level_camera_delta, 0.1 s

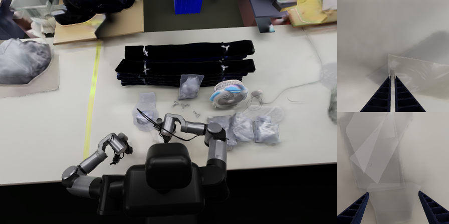R 3 1258 306, -3 100 1, 43 1 90, 84. L -307 1274 214, 0 100 0, -88 0 47, 8. Camera 1292, -1 93 37, 100 1 0

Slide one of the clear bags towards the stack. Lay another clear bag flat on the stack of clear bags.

R465500503502495505494 L500500500500500500492
